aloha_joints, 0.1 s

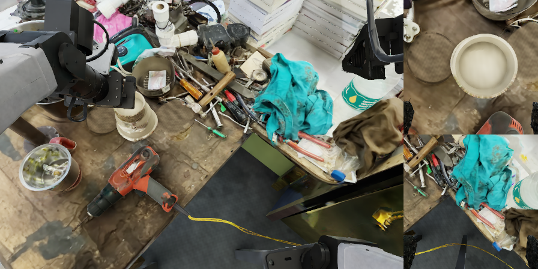R joints -14 78 100 -84 -5 -12, 280 -281 384, 48 -1 -88, -1 -100 1, 94. L joints -9 100 75 -43 0 0, 402 171 184, 38 -7 -92, -16 -99 0, 94. Camera 73 25 633, 43 -10 -90, -14 -99 4
[-0.152, 1.737, 1.315, -0.745, 0.002, 0.005, 1.00, -0.246, 1.355, 1.740, -1.461, -0.096, -0.217, 1.00]

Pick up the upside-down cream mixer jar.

[-0.169, 1.797, 1.330, -0.680, -0.011, -0.018, 1.00, -0.246, 1.355, 1.740, -1.461, -0.096, -0.217, 1.00]
